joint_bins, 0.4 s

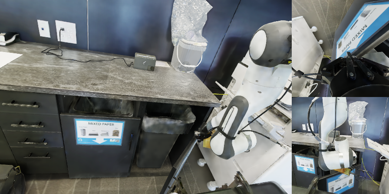R joints -11 60 -14 -122 -28 208 28, 528 -173 -184, 37 -8 -93, 26 97 2, 0. Camera 17 363 433, 81 -25 -53, -18 -97 19

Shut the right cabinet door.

145 150 125 151 147 155 118 1
